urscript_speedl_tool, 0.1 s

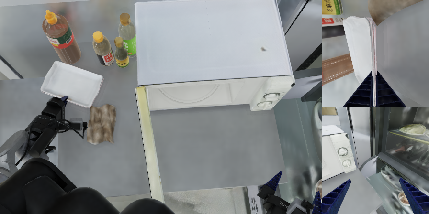R 371 881 79, 52 24 82, 85 -4 -52, 103. L -347 1107 405, 23 58 78, -20 82 -54, 8. Camera 1124, 0 95 32, 100 0 0

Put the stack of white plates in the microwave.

speedl(in_tool([0.000, 0.000, 0.000, 0.00, 0.00, 0.00]), a=5) # right
rq_move(0) # right
speedl(in_tool([0.008, -0.014, -0.004, 0.00, 0.00, 0.00]), a=5) # left
rq_move(255) # left
